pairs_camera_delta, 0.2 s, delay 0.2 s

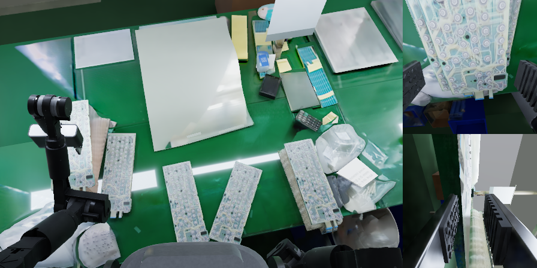R 131 463 1382, -6 -88 47, 1 -47 -88, 22. L -461 55 1229, -3 48 88, 100 1 3, 80. Camera 1454, 1 -44 -90

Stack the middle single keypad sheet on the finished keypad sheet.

R: position x=+1 y=-15 z=+10 rotation rx=+0.9 ry=+0.2 rz=+0.0 grip=-1 | L: position x=+0 y=+0 z=+0 rotation rx=+0.0 ry=+0.0 rz=+0.1
